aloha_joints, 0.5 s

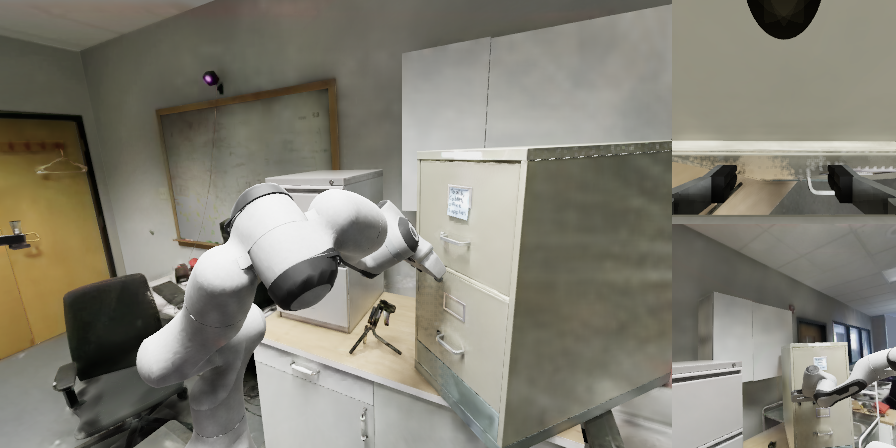R joints 73 -41 -91 -121 -82 137 107, 569 -297 404, 49 -37 -79, -60 -80 1, 77. Camera -338 -563 783, 81 54 -23, 54 -84 -5
[1.270, -0.718, -1.592, -2.106, -1.431, 2.399, 1.872, 0.98]

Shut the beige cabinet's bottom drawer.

[1.077, -0.710, -1.384, -2.214, -1.371, 2.363, 1.863, 1.00]
